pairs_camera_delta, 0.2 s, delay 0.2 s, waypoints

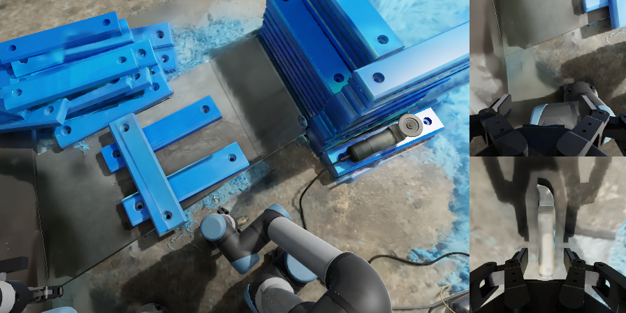R 1 256 1186, 23 18 96, -53 -80 28, 46. L -475 344 780, 1 36 93, 98 -19 6, 85. Camera 1209, 0 -33 -94

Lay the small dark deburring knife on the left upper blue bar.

R: position x=+0 y=+1 z=+4 rotation rx=+0.1 ry=+0.0 rz=+0.1 | L: position x=+0 y=+0 z=+0 rotation rx=+0.4 ry=+0.2 rz=+0.3
